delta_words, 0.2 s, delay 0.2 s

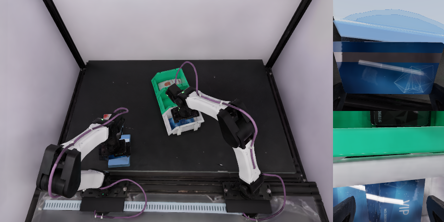R 73 921 514, 7 98 21, 96 -12 25, 72. L -246 930 314, 0 99 -13, 98 3 18, 85. Camera 970, -2 86 51, 100 2 0

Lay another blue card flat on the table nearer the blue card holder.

R right 7 down 10 away 1 tipright 1 close 1 L right 2 down 4 away 4 tipaway 1 close 4
